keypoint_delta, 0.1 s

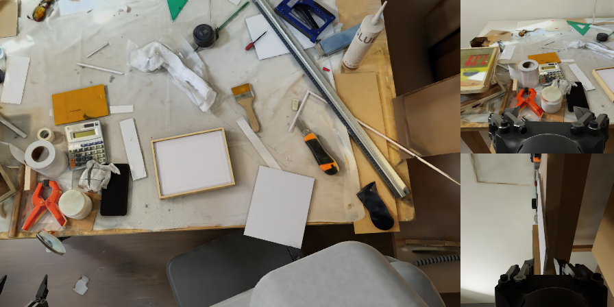R 168 1188 69, -57 2 82, 1 100 -2, 34. L -447 955 -2, -1 57 82, 100 0 1, 89. Camera 1193, 0 96 28, 100 0 0

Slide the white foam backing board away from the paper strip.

R493500510499494499499503500
